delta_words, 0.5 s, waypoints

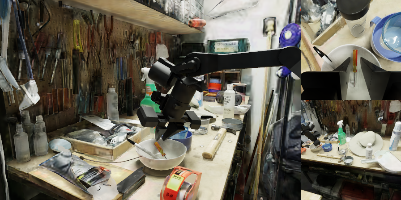R 30 222 576, -35 88 31, 88 19 43, 20. Camera 290, 0 19 98, 100 1 0

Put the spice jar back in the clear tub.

R right 2 up 67 away 33 tipaway 25 ccw 16 tipleft 9 open 42
